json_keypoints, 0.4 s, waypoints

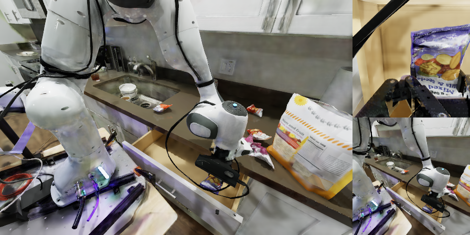R 343 -350 -62, 0 0 -100, -20 98 0, 52. Camera -8 -485 481, 56 60 -57, 73 -68 0
{"arm": {"points": [343.3, -349.6, 57.6, 350.5, -385.2, -62.3, 336.1, -314.6, -62.5]}}

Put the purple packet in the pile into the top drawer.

{"arm": {"points": [348.0, -364.7, -19.4, 351.7, -380.9, -139.4, 345.0, -348.6, -139.4]}}
